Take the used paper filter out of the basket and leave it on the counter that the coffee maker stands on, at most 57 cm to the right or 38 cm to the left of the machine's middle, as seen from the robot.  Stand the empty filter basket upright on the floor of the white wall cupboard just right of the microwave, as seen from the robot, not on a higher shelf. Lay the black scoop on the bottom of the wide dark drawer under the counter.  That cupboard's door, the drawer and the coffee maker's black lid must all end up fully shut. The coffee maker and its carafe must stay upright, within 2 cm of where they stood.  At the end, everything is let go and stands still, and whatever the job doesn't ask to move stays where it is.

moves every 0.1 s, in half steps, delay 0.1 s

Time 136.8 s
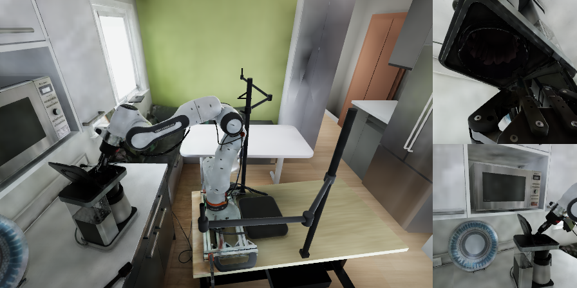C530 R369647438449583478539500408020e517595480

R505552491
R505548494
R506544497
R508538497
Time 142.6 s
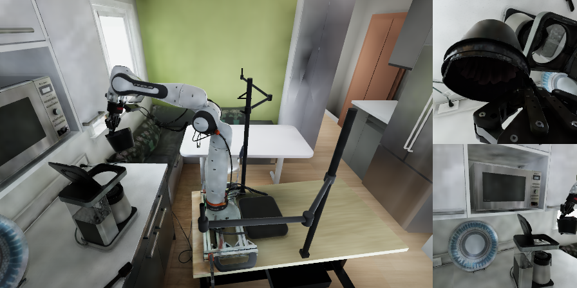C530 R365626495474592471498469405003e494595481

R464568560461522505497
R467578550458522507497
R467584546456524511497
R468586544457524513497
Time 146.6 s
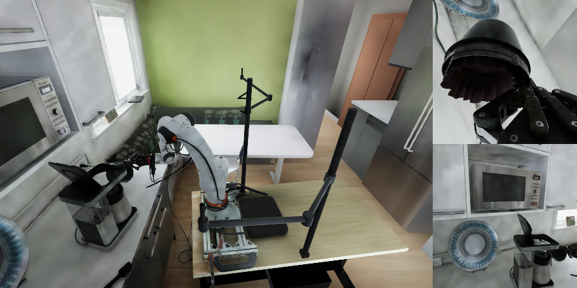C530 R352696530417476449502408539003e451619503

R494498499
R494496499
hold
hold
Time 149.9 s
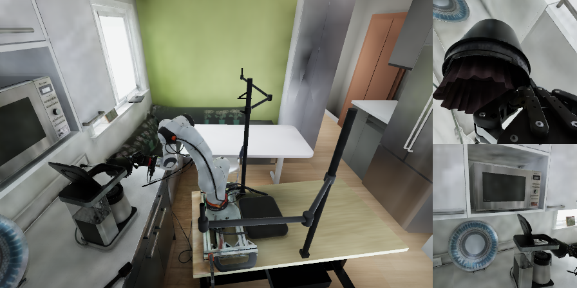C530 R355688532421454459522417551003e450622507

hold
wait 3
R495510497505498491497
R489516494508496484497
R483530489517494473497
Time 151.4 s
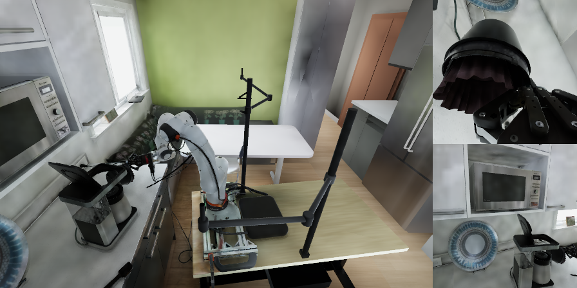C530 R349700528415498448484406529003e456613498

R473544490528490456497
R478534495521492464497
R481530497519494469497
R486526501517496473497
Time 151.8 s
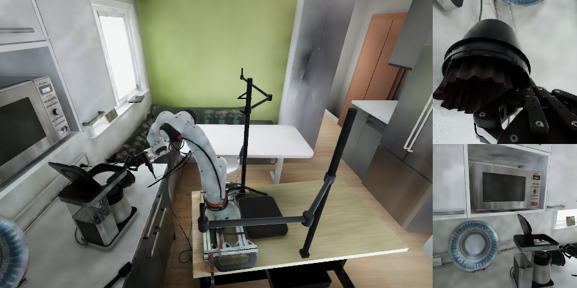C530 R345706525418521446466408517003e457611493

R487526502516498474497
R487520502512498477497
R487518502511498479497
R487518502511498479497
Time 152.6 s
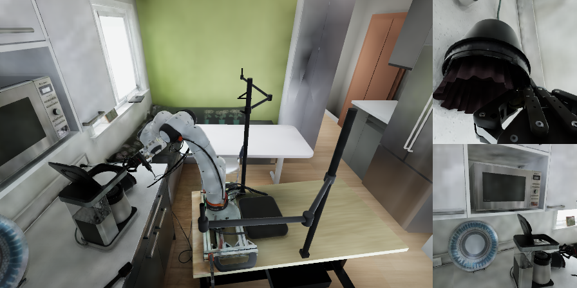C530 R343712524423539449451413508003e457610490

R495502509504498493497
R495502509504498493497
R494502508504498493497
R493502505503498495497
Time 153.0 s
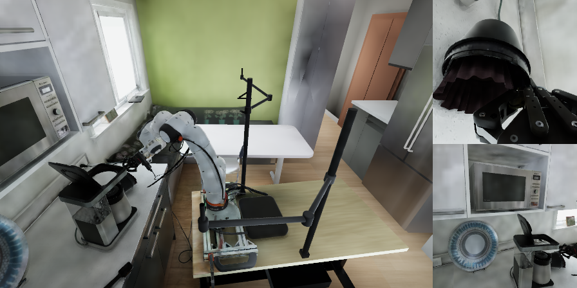C530 R344712524424540449450414507003e457610489

R492502503
R495504502
R496508503
R499508502
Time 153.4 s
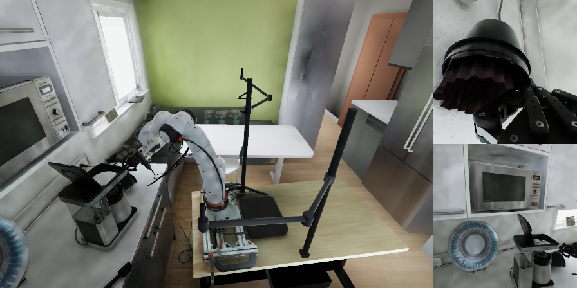C530 R343711524425542449448415506003e457610489

R499508502
R499506502
hold
hold
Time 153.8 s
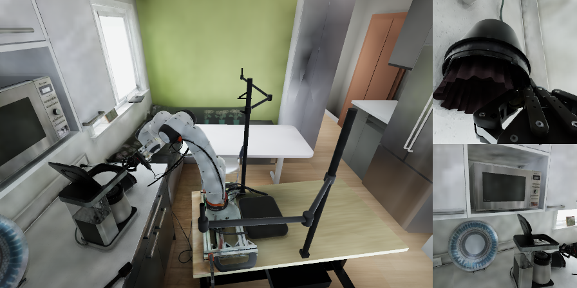C530 R343712525425542449448415506003e456610489

hold
hold
hold
R500498500506496497514
R498498499513492493500
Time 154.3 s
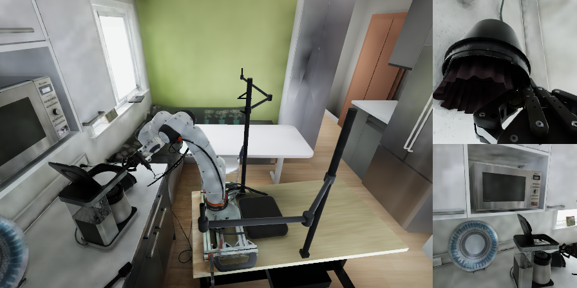C530 R342712525425543449448415506004e456610489

R498496499522486489509
R496496498529482484500
R496496495533482481504
R494492495534482482507
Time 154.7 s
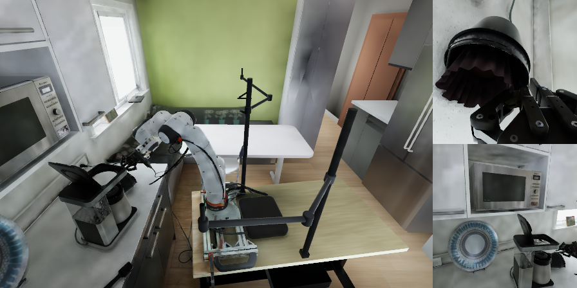C530 R342712525432552448443418493015e456610488

R498486508525486486506
R507478522515492492500
R520474549504494497500
R531476566496494500500
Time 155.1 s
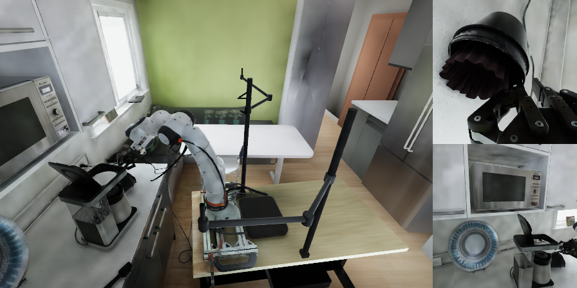C530 R341711526440563450438424479022e456610487

R531480557491494500500
R531498548484490501500
R526512532482488500500
R521524520480486499500
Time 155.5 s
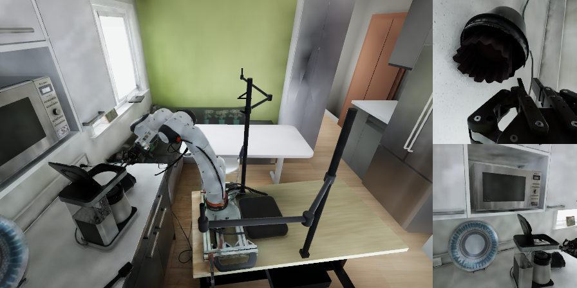C530 R346708535440560447439423481022e455611491

R517526516484486501500
R511522510487488502500
R506516505489488503500
R504512502488490505500
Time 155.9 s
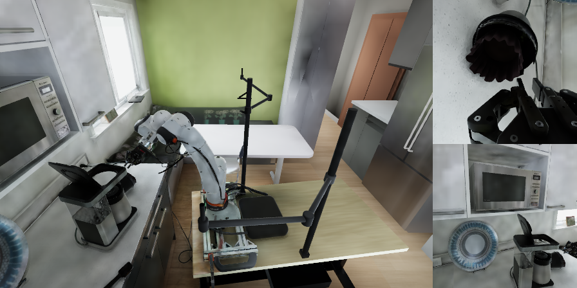C530 R349712538444557440438423485022e452615495

R504510500490490506500
R504510500489490508500
R504508500489490508500
R500502500492492507500
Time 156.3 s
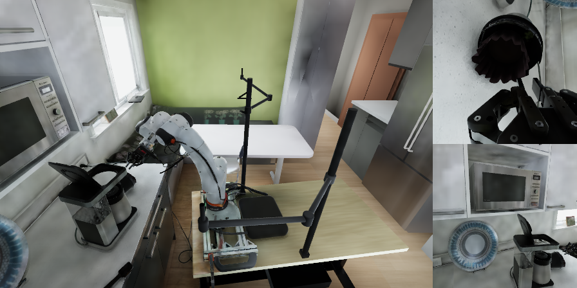C530 R351714539446555436438423487022e450618498

R498498499494494508500
R495494497495494509500
R496490495497496510500
R496490495498496508500
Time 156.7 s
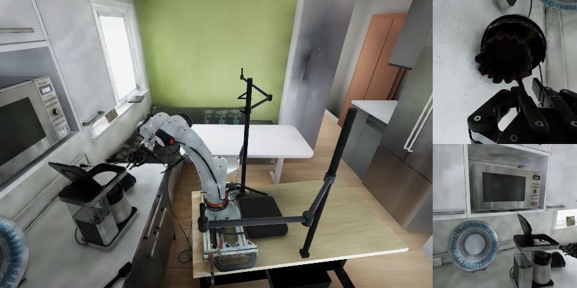C530 R351716539447554434437423487022e449620499

R496490495498496508500
R497490496496496507500
R498492499497498505500
R497496501
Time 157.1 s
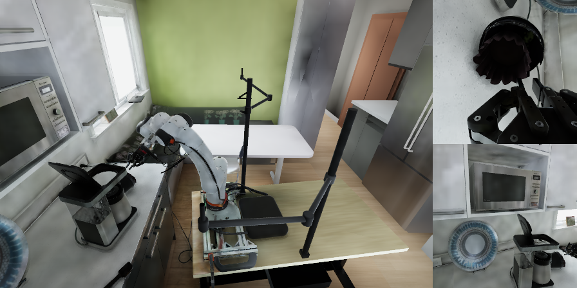C530 R351715539447552433440421487022e449620500

hold
hold
hold
hold
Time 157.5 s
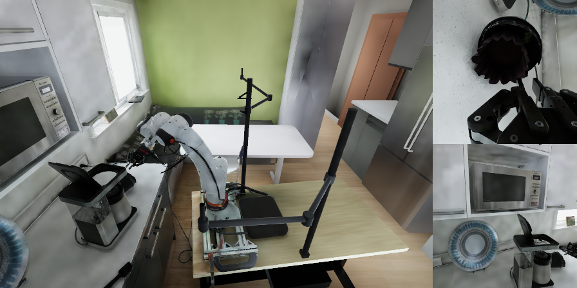C530 R351714539446551433441421487022e449620500

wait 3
R498500483506504497500
R495500470511506497500
R496502469512506495500
R498500465512506495500
R503498468509506496500
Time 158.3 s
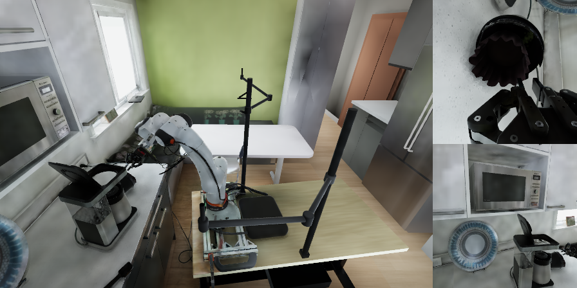C530 R348715536447553434440421485022e448620499

R507498474506508497500
R509496482505508496500
R508496484504508497500
R507496483504508497500
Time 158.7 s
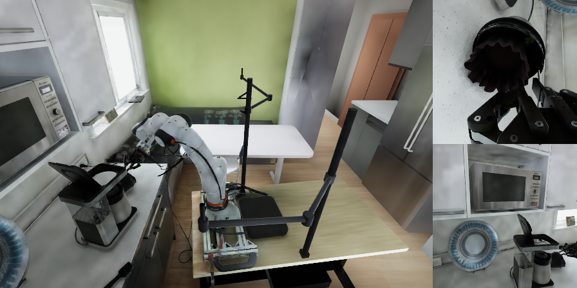C530 R347716532447555435440422483022e449619496

R506498480504508497500
R502498479502508496500
R505498482501506498500
R507496488501506498500
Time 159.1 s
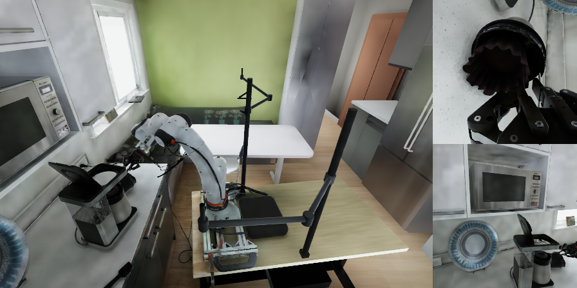C530 R346717530448555435440422483022e449618495

R508494493501508498500
R507494495503508499500
R507494495503508499500
R507494495503506499478
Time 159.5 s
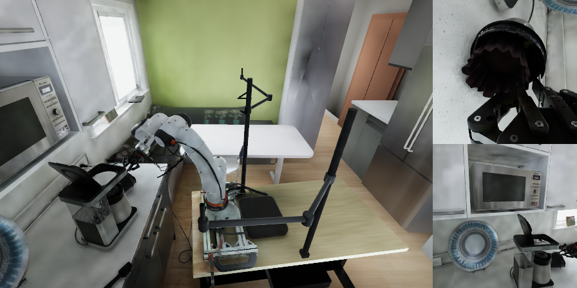C530 R346717530447555435440422483022e449618495

R508492493501506498478
R505492494501504498482
R505496496501502498491
R503502499
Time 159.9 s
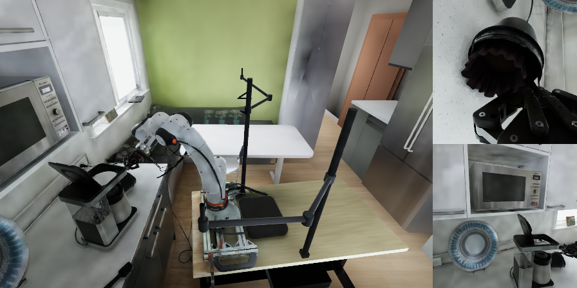C530 R347715529446555437439422484004e451616494

R503508499
R502506501
R501506503
R501506503
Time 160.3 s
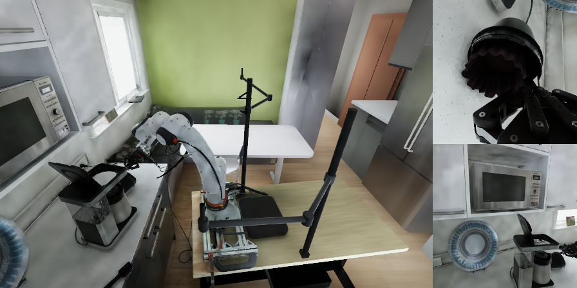C530 R347715528445556437439422484004e451615493

R501506503
R501506503
R501506503
R501506503
R501506503
R501506503
R498504504
R498504504
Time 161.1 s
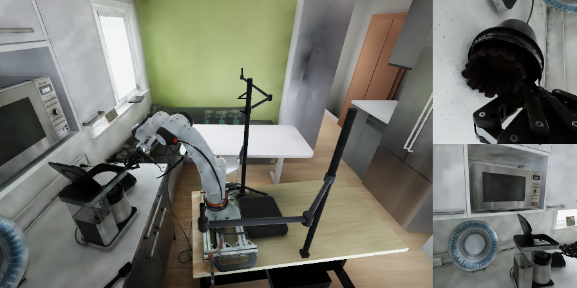C530 R348716528446556437439423484004e451615493

R498504504
R498502504
R498502504
hold
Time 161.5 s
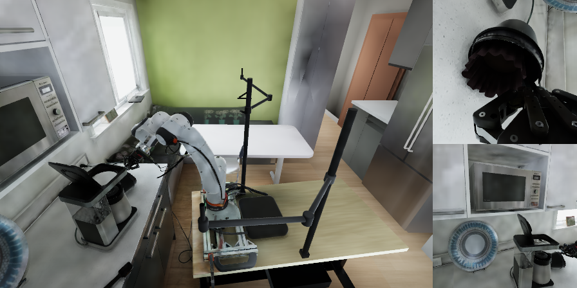C530 R347716529446556437438423484004e451615493

hold
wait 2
R509492514
R515482528497500501497
R527476552495500502497
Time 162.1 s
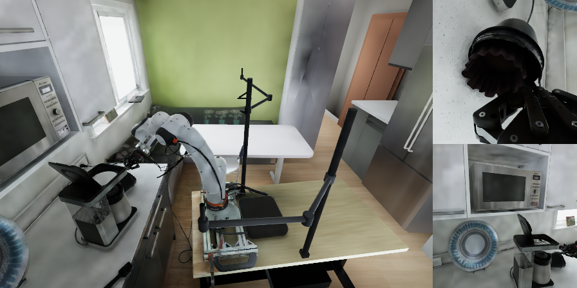C530 R347716530446557438438423483004e451616494

R535470571491500504497
R529472556493500505497
R525472560493502505497
R519472562495502506497
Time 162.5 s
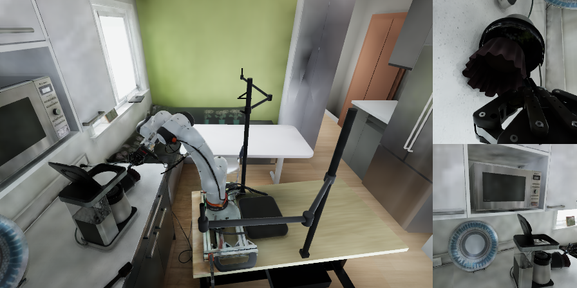C530 R352715540445555437438423486004e451617499

R513472552495500506497
R505480555497504505497
R498488551498508504497
R490490545499508502497
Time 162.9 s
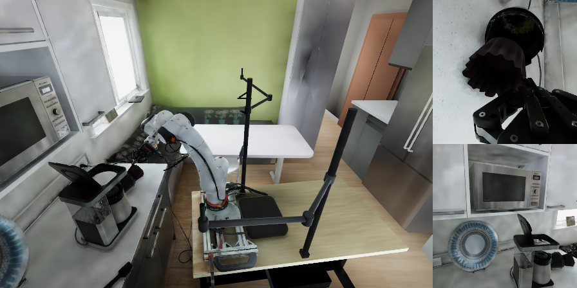C530 R355714549443554438438422489004e451619503

R485488537498510504497
R482484534498510504497
R481480524497510505497
R482484518497508505497
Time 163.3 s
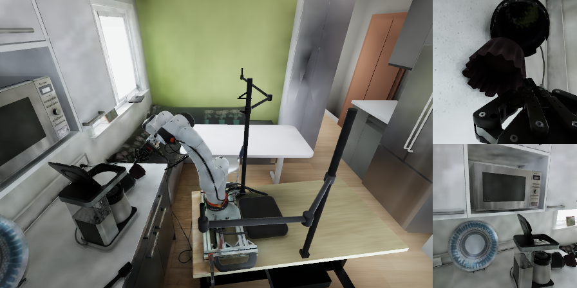C530 R356717555442556440437423490004e450622506

R480486512497508505497
R482490509497508505497
R480492508496508507497
R482498509499508506497
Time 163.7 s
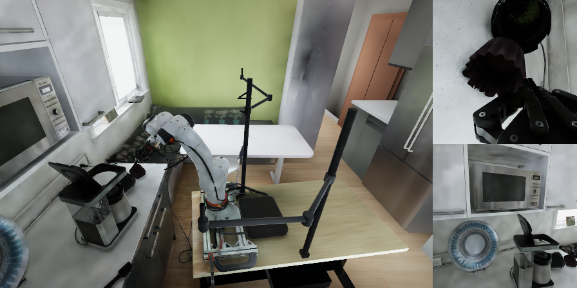C530 R356718557442556441436423491004e449623506

R483500507499506506497
R484500505499506506497
R484500505499506506497
R484500505499506506497
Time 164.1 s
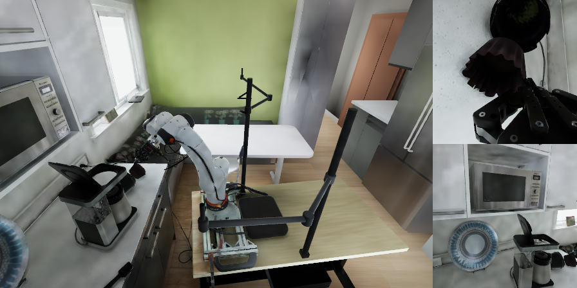C530 R355718557441555441437423492004e449623507

R484500505500504504497
R485500503500504504497
R486500504500504504497
R486500504500504504497
R486498504500504504497
R486498504500504504516
R486498504500504504516
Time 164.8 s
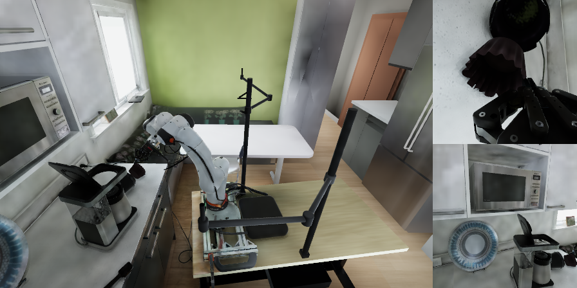C530 R355718557441555441437423492004e449623507

R487498502500504504514
R486492504501504507505
R487484502501502507500
R493482501502502505500
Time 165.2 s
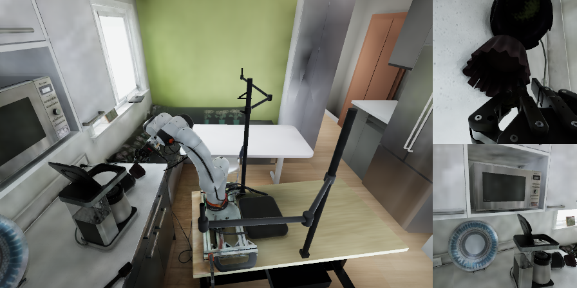C530 R354719558440554442437423494019e448624507

R496486498
R502490496
R503492495
R503494495
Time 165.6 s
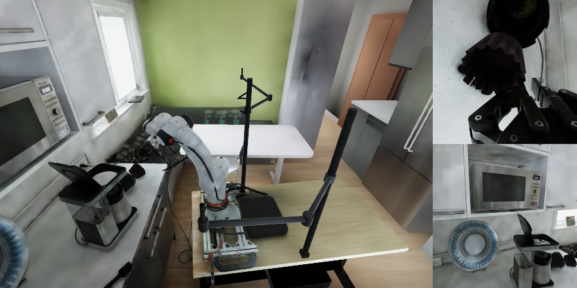C530 R353718559438554442438422493019e448624507

R503494495
R518490514
R530486534
R536446539503512508500
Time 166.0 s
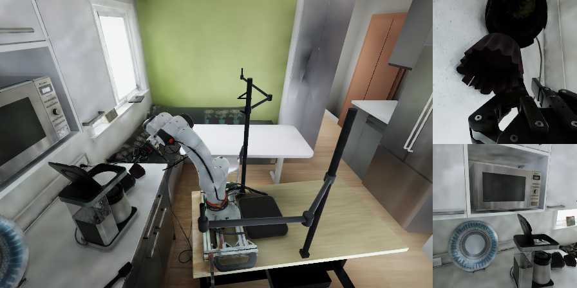C530 R353717559438554443438422493019e449623507

R539406541507522517500
R535366528509532525500
R531340510510538528500
R531332489512540529500
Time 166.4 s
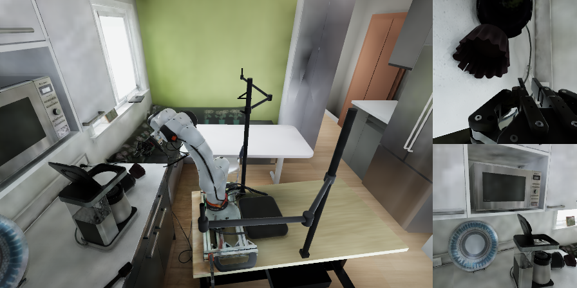C530 R356705568428551453444417496019e456617505

R529332475510540528500
R526340455510536523500
R525346443509534521500
R521354425510530515500
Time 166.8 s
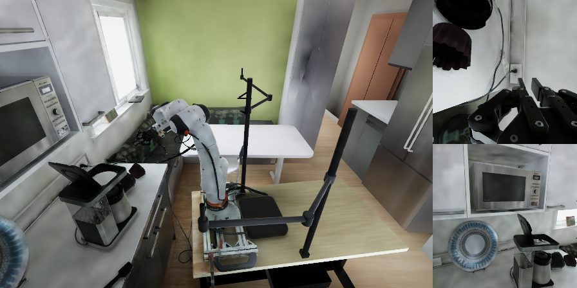C530 R358680568414543473455411499019e474602495

R517358412509528509500
R510366395506524501500
R507374384505520494500
R506382381506516489500
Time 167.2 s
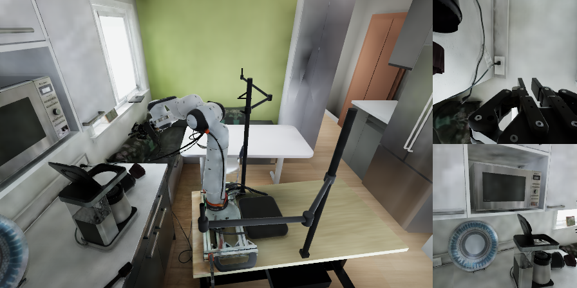C530 R358659556409541490459409500019e495595486

R503386382505514487500
R502392386506514485500
R501396392506516485500
R499398395506518485500
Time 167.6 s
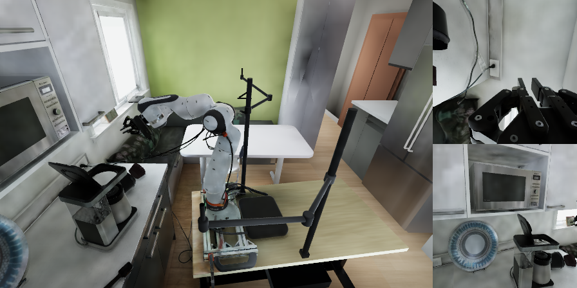C530 R357641537411546498454411498019e509594479

R498402402506520485500
R498404406506520485500
R496406410506520485500
R483400425504518484509
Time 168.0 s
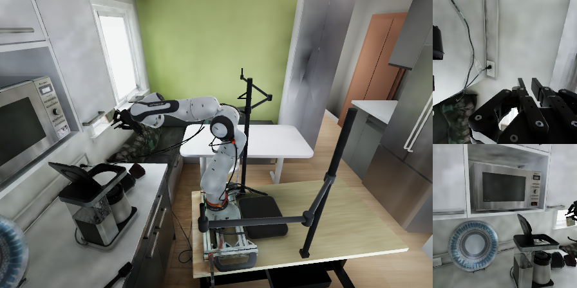C530 R356624519414551507449414497019e516595469

R471394439501516485509
R461404475498512487516
R453416503495510488509
R461450522494508490506
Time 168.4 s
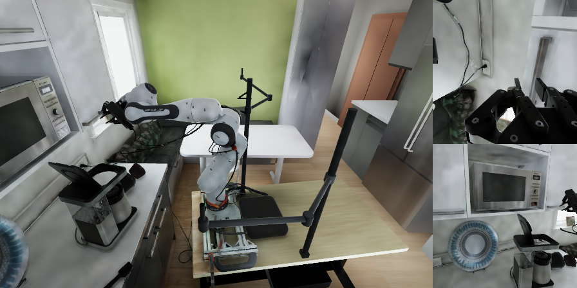C530 R353608506416553514446416496034e516596461

R466478530494506490500
R472498528493506492500
R478506525493504492500
R483506520495504493500
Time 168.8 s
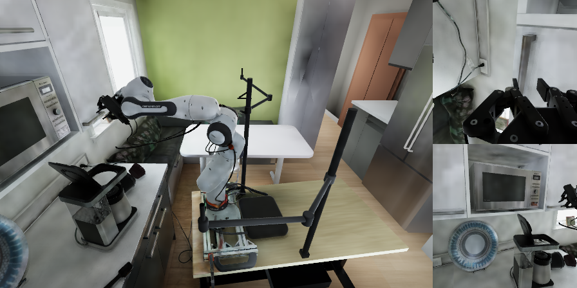C530 R350603507417554514446416498037e512595461

R486504518495504493500
R490502515497504494500
R491500509
R494498503
